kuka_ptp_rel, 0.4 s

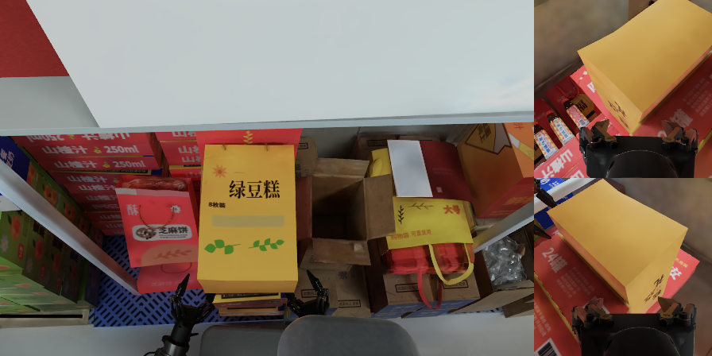R joints -47 46 -65 90 -26 3 78, 334 -33 -152, 79 52 33, 12 -66 74, 89. L joints 92 -43 4 -94 39 -22 -68, 313 220 -151, 90 -30 33, 1 -72 -70, 89. Camera 33 57 1077, 43 0 -90, 4 -100 2

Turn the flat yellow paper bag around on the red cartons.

R: GRIP(88.5)
L: PTP_REL {A1 0.00, A2 0.12, A3 0.16, A4 -0.30, A5 -0.16, A6 0.49, A7 -0.06}
L: GRIP(87.5)
